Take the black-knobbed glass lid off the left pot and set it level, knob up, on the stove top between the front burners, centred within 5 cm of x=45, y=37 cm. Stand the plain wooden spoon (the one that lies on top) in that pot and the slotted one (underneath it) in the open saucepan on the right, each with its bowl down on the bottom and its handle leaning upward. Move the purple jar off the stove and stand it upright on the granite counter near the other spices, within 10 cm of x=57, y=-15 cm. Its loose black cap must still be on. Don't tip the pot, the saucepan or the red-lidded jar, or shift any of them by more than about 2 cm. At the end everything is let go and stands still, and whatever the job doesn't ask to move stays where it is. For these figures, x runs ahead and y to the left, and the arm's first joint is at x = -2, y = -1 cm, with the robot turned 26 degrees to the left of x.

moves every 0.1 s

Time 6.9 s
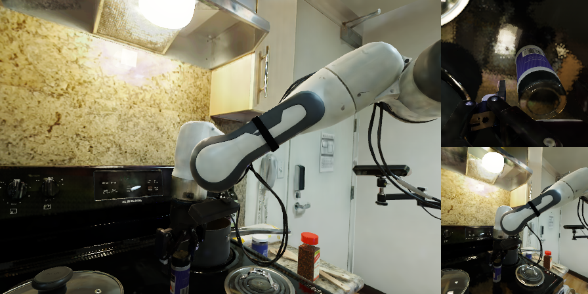C500 R477575385491599506439499421077e589469344

R505513498
R505509498
R505509498501503499500
R505509498501503499500
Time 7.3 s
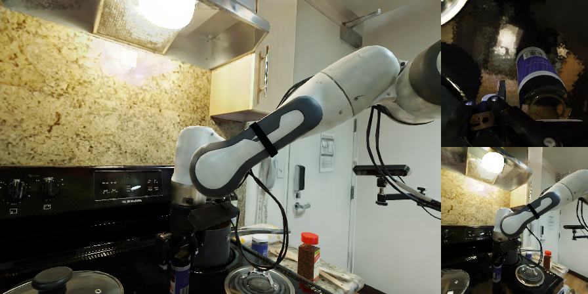C500 R477577385492599506439500421077e588470345

R504510498
R504508498
R504506498500503500500
R504503498500503500500
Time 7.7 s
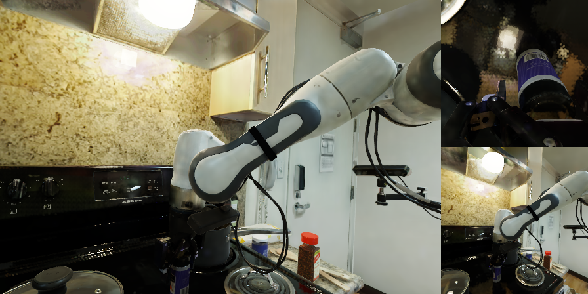C500 R477579385492600506439500421077e588470345

R504501498500503500500
R504501498500503500500
R504501498500503500500
R504501497500503500460
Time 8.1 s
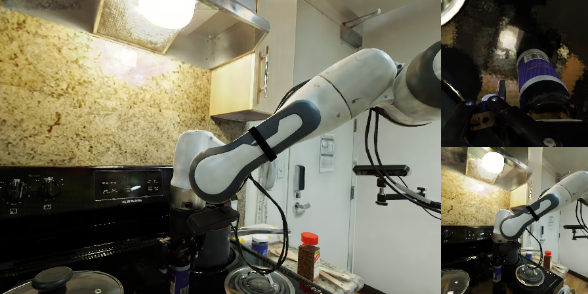C500 R477580385492600506438500422076e588470345

R504501497500502500460
R504500498500501500460
R503498499500500500460
R504498499500500500460
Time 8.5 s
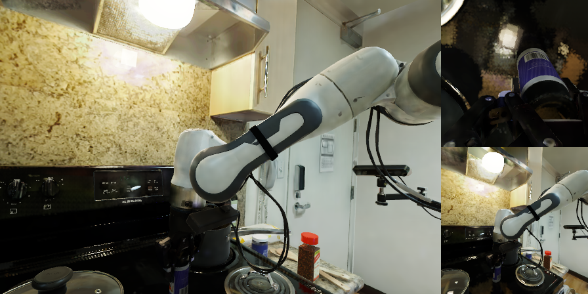C500 R477578385491599507437500423048e588470344

R505504498500500499460
R505507497499500499460
R505507497499500499460
R505507497499500499460
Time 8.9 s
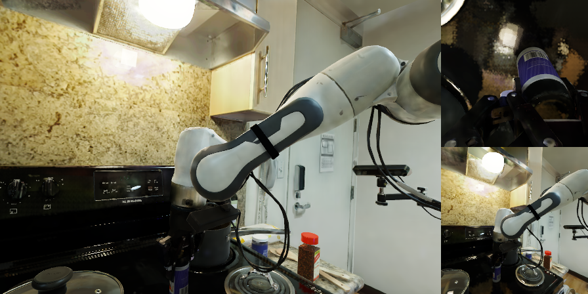C500 R477578386491599507437500423046e589469344

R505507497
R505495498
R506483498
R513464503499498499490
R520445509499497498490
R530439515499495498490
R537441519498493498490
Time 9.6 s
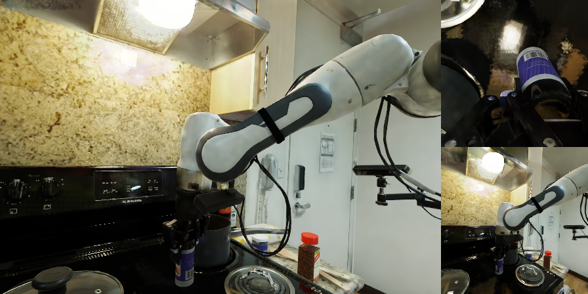C500 R480569388491599509437501422046e592466343

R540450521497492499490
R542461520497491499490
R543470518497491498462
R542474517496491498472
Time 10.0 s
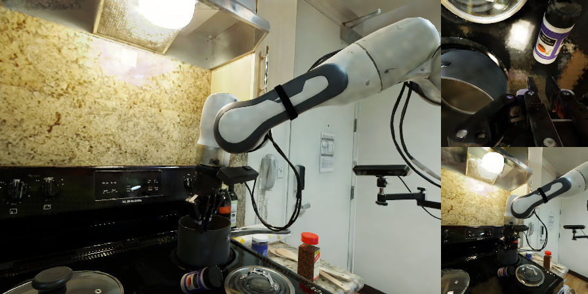C500 R491554398490599509442502418014e602461340

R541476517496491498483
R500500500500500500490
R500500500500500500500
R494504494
